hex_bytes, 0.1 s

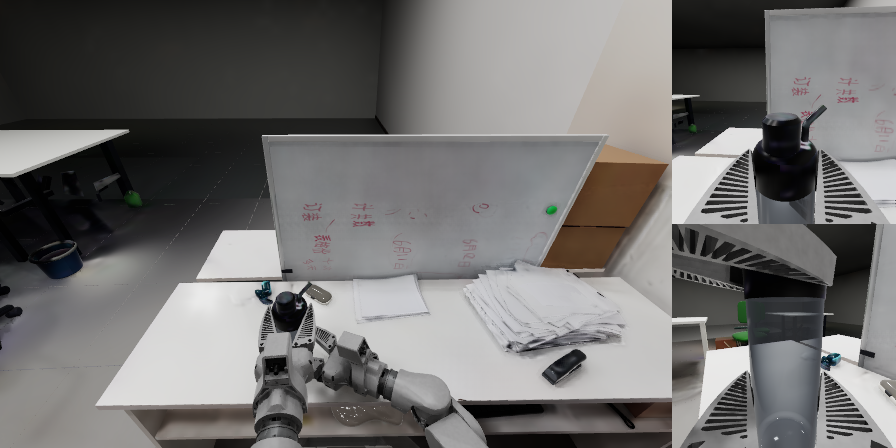R -111 610 416, -87 12 47, 47 1 88, 90. L -103 491 410, -8 13 99, 100 -1 8, 82. Base. Camera 686, 0 53 85, 100 0 0

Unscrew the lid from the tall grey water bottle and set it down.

7FF7F17FF80E7FF80095B83780C7F67F77FB7FEA5F800800800
